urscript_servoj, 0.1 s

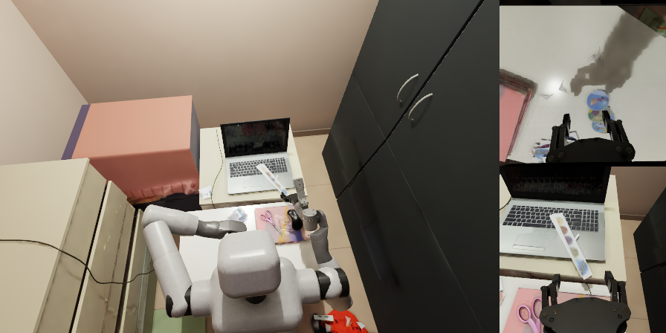R joints -7 20 -2 -126 29 61 -12, 470 -228 179, 82 11 -57, 14 -99 1, 72. L joints -92 24 122 -119 -6 35 -56, 250 57 56, 0 -1 -100, -52 86 -1, 54. Camera -93 9 1322, 54 -4 -84, -10 -99 -2
servoj([-0.1268, 0.3479, -0.0270, -2.1937, 0.5111, 1.0680, -0.2041]) # right
rq_move(0) # right
servoj([-1.6000, 0.4159, 2.1299, -2.0765, -0.1119, 0.6044, -0.9714]) # left
rq_move(64) # left

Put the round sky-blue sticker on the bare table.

servoj([-1.5881, 0.4345, 2.1594, -2.0921, -0.0896, 0.6107, -0.9465]) # left
rq_move(59) # left
